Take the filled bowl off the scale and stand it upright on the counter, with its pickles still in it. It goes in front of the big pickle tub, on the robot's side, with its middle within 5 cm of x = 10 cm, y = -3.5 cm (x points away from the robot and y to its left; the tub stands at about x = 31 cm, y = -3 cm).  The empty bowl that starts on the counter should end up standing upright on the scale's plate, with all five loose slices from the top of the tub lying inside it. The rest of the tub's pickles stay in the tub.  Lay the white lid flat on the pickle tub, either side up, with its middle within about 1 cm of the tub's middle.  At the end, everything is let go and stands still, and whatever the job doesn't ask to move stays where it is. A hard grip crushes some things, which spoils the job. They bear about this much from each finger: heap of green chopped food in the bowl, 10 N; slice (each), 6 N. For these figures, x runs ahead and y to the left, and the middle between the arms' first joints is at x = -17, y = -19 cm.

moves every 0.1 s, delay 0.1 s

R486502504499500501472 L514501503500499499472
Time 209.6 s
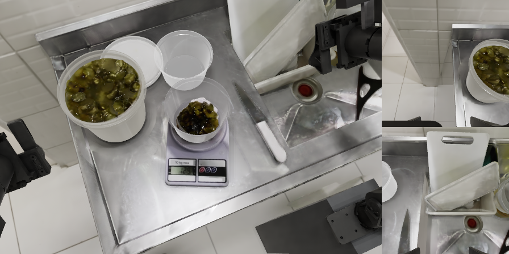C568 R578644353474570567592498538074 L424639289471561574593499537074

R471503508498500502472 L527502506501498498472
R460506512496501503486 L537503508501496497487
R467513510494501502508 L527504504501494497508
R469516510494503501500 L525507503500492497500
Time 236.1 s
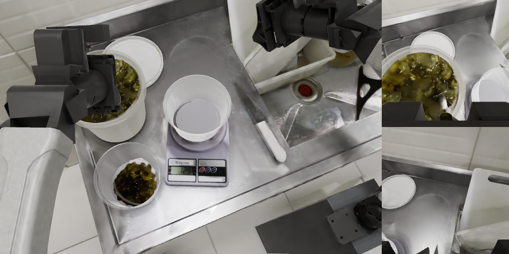C568 R542640365452559565581500559046 L463644322511574566599489496017

hold
hold
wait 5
L514502504500500501500
L529504508501500502500
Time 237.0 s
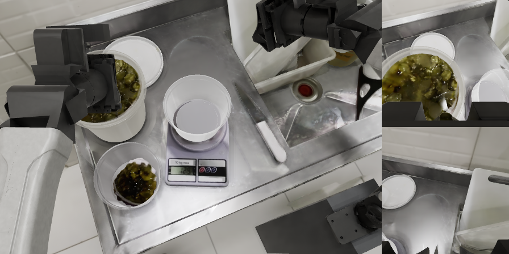C568 R542640365452559565581500559046 L463644322511574567599489496017

L541505511501500503500
L530507509
L526510511499496502500
L528510513500495502500
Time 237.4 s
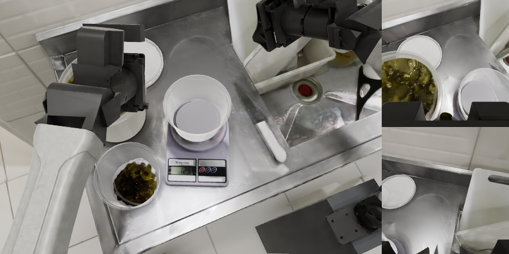C568 R542640365452559565581500559046 L476644324512573567599492490017

L533510516501495503500
L528509512500496502500
L527510512500496502500
L528511514500495502500
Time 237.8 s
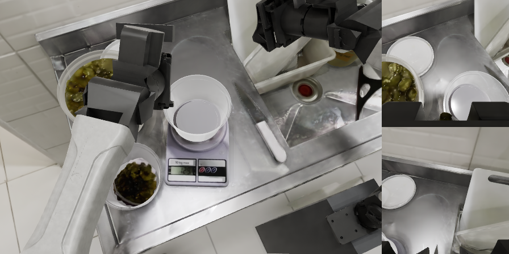C568 R542640365452559565581500559046 L486647326510573568599495490017

L534513515500495503500
L528513511499496502500
L525519510498496502500
L523524511497495502500
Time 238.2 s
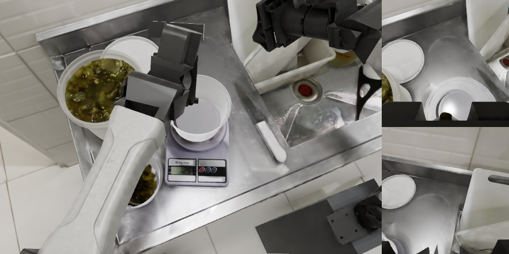C568 R542640365452559565581500559046 L497649330508572569600498490017

L526529513497495503500
L521539510494497502500
L512546508493497502500
L503547509493496501500
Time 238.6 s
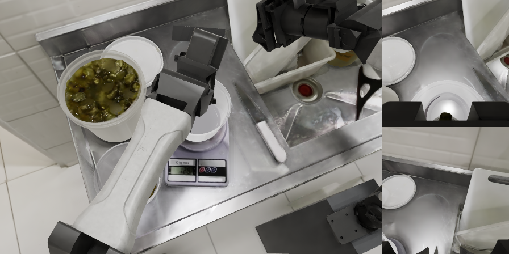C568 R542640365452559565581500559046 L505658333506575566600500491017

L499537508494496501500
L497536505493497501500
L497536504494497501500
L498534504494497500500
